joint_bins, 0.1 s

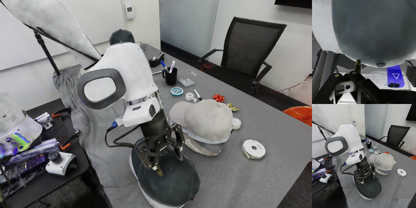R joints -13 30 -40 -120 -21 167 62, 400 -554 191, -1 -54 -84, 100 1 -2, 70. Camera 265 -715 617, 40 63 -67, 81 -58 -6

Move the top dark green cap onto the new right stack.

128 128 128 128 128 128 128 188
